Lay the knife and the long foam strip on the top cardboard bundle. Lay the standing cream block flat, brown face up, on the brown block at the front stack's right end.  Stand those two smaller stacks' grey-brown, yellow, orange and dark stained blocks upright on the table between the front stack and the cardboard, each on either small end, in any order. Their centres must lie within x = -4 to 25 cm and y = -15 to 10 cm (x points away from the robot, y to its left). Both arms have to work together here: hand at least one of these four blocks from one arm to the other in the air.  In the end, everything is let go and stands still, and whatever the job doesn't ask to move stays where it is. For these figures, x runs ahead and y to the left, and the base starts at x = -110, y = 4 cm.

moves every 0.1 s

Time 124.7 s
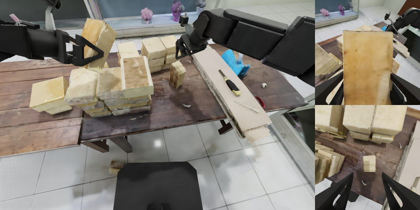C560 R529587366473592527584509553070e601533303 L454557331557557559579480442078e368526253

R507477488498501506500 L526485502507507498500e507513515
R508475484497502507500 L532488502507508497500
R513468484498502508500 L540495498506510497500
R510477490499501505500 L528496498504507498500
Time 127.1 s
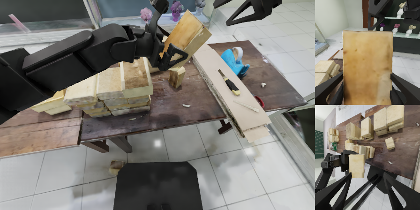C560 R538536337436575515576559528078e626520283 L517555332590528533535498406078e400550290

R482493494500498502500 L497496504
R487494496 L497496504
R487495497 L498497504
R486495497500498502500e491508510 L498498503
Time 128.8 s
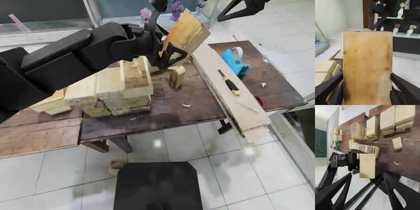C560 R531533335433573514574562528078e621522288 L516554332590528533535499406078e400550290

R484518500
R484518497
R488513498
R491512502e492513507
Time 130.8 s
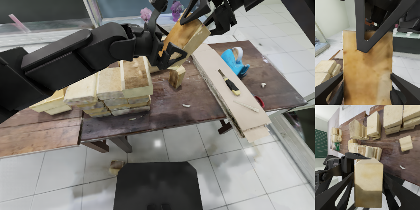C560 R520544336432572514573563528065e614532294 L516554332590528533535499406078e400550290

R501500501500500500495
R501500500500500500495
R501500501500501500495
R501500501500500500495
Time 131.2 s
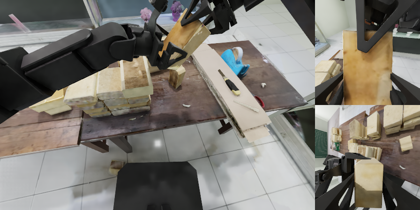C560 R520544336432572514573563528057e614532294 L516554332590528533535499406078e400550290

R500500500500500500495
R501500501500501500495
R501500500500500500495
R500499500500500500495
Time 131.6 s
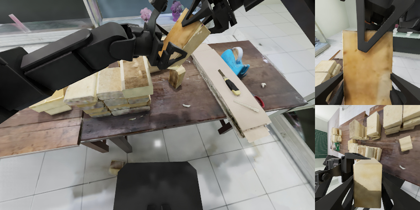C560 R520544336432572514573563528050e614532294 L516554333590528533535499406078e400550290

R500499500500500500495
R500499499500500500495
R500500500500500500495
R500499500500500500495
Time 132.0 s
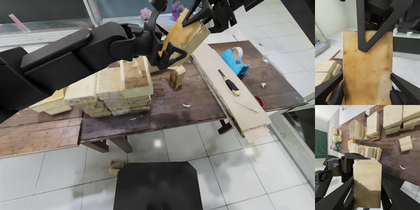C560 R520544336432572514573563528047e614532294 L516554333590528534535499406078e400550290

R500500500500500500508
hold
hold
hold
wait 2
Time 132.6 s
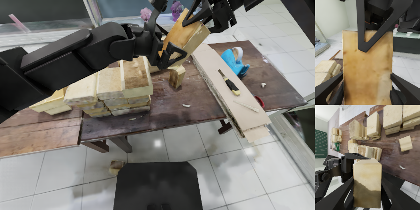C560 R520544336432572514573563528046e614532294 L516554333590528534535499406078e400550290

L500500500500500500523
L500500500500500500523
L500500500500500500514
L500500500
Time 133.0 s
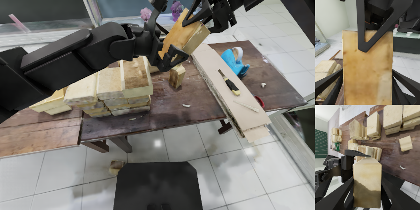C560 R520544336432572514573563528046e614532294 L516554333590528534535499406099e400549290

hold
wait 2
R505494502 L486496495
R510488503 L473492491
R512486506 L468491491
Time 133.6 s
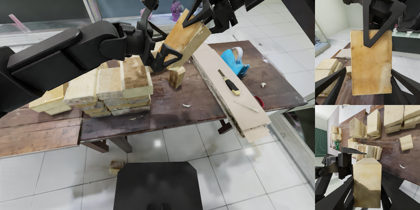C560 R520544336433573512573562529046e614531294 L510553332590528534536499407099e395548287

R519496513504500494500 L468495496498495501500
R523509516507497487500 L467500500494491502500
R526522518508497484500 L465504506492487504500
R525526517507497484500 L468510509491486504500
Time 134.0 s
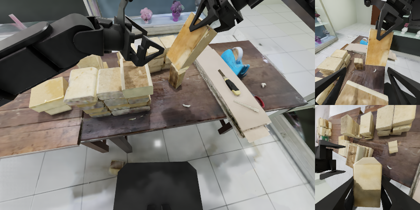C560 R526548340442580515578549538046e617527292 L497552334583534544548495412099e387544280

R518517512504500490500 L483508502494493502500e493506489
R517515512505499490500 L482510502493492502500e494506489
R520519515508496486500e503485498 L475511508490488503500
R518516511504499490500e503484499 L481509504493492503500
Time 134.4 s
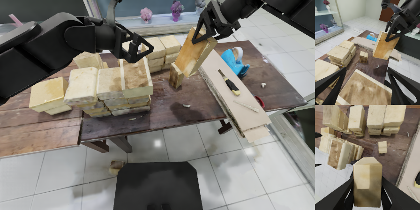C560 R532558343456588519582532547046e617524292 L488555338574543551561488422099e385544277

R520515513505500489500 L479507506495491502500
R521517516508497486500 L475509508492488503500
R517515512505498490500 L480508505494491503500
R516518510505499490500 L480507506494491503500
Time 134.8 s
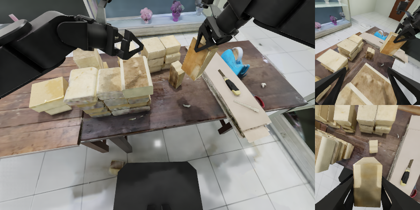C560 R538567348470592526584512553046e617521293 L479558342563551558574484434099e382542274

R519522513508497486500 L475509510491488503500
R514518507503498490500 L482505506494492502500
R509519506501501497500 L482502508496492502500
R505525507 L478503511494489503500e499501498
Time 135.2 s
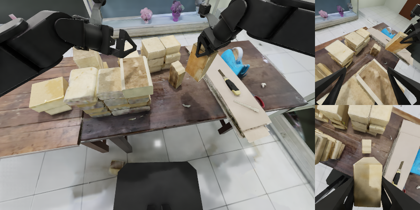C560 R542574351478592531583500556046e616522293 L471562344553560560582481446099e382542274

R507531504 L477503511495490503500e499501498
R506539500497501499500 L478503512495490502500
R504536502 L476509511492489503500
R504533502 L477506512494489503500
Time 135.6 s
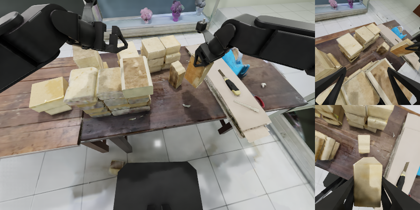C560 R544587351479593531583501556046e616528293 L462564349542567561590479461099e382541274

R502536500 L477504513495489503500
R499536501 L476506512494489504500
R499535500 L477506512494490504500
R500533500 L474506514493488504500
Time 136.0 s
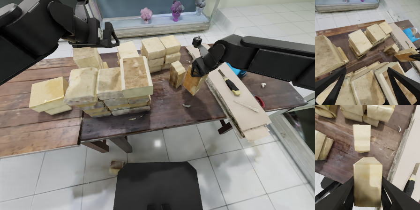C560 R544601351479593530583501556046e614534293 L453566353529574560595481477099e382539275

R500532502 L469508516491485505500
R500527501e494519500 L467509518490484505500
R500522500e495517499 L469509518491485505500
R498510502 L469509518491485505500e509496512
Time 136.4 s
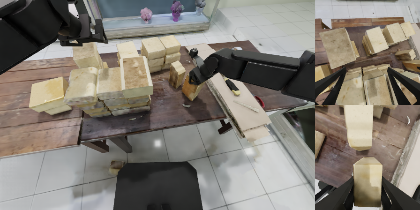C560 R544611350480594529583501556047e613540293 L439569358511584554599487501099e383535278

R498500505 L468510518490484505500e509495513
R498499504 L483507512494490502500
R498499504 L484504511496492502500
R498499504 L481506509494490503500
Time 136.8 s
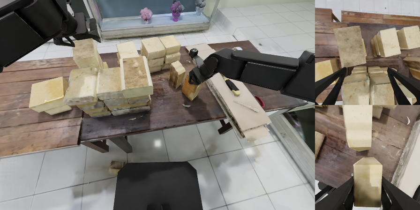C560 R544611351480593529583501556047e613540293 L430572362500589546598491517099e385534282

R498499504 L479506512494489503500
R498499502 L489503509497494502500
L491503506497496502500e504489506
L492504505497496502500e504487507
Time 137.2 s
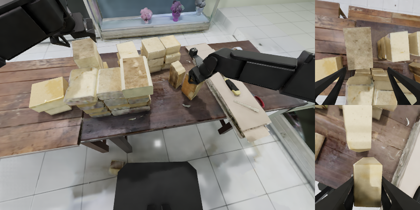C560 R544611351480593530583501555047e612540293 L425574365493591540596495526099e387531284

L490501507498495502500
L492502505497495501500
L494503504497496501500
L495502505498497502500
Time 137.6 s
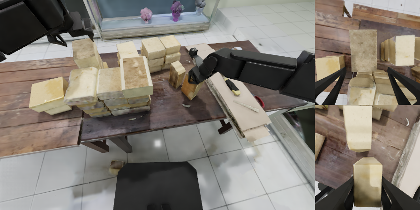C560 R544611351479593530583501555047e612540293 L421575367490592537595498532099e388528286

L495502504498497501500
L495502504498497501500e504489505
L497501503e503488504
L497497502
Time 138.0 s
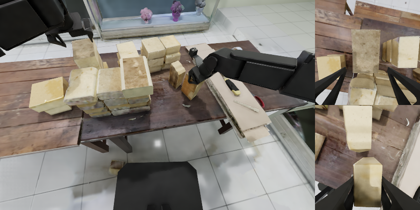C560 R544611351479593530583501555047e612540293 L420576368488593534594499535099e389525288

hold
hold
hold
R500499500501500500524 L496512504
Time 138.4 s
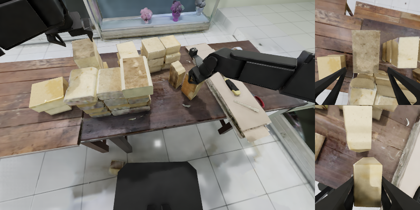C560 R544611352479593530583500555051e612540293 L419575368487593535594499535099e389526288

R500499500500500500524 L493522508
R500488498500500500515 L494530505
R500476499 L499536498497500500500
R499469500 L503525496497501500500
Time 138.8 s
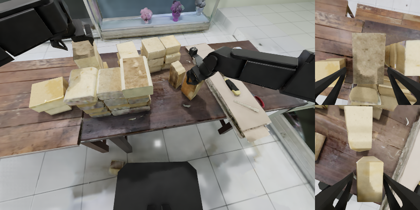C560 R543608351480594529583500555070e612540293 L416583371485592536594501535099e390529288

R499466503 L504512497
R503471503 L503506499
R504481501 L503506499
R503484500 L503506498
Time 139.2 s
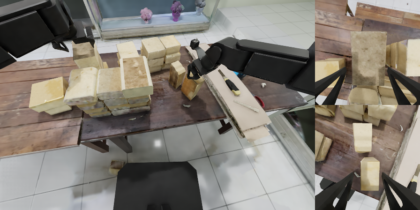C560 R543601351480593530583500556070e613536293 L417584371486592535594501535099e391530288

R503484501 L503505498
R503482502 L501505498
R503482502 L501502499
R504484500
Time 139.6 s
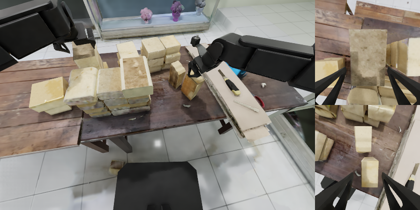C560 R543598351480593530583500556070e614535293 L417585370486593535594501535099e391530288

R503484501
R503484501
R503486501
R503489501
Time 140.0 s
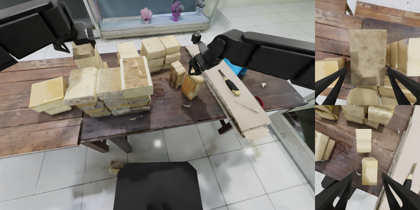C560 R543596351480593530583500556070e614534293 L417585370486593535594501535099e391530288

R504492500
R504492500
R504492500
R504492500
R503494501
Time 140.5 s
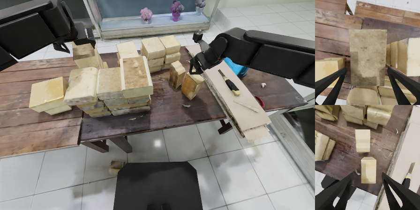C560 R543595351480593531583500555070e615533293 L417585370486593535594501535099e391530288

R501497500
hold
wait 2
L501503500
L501506500
